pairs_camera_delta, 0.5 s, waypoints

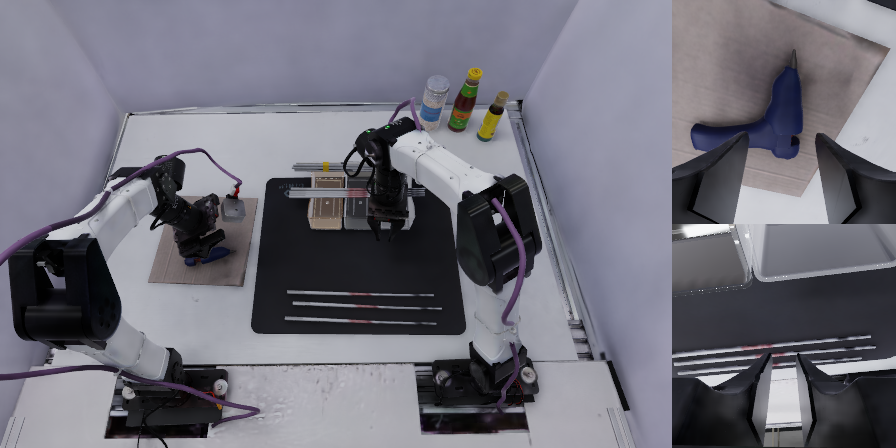R 105 21 853, 5 55 83, 99 11 -13, 19. L -292 41 882, 35 38 86, 29 83 -48, 53. Camera 857, -2 -48 -88

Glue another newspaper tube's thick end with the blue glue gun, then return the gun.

R: position x=+2 y=+71 z=-17 rotation rx=-0.8 ry=-34.6 rz=-56.7 | L: grip=+1
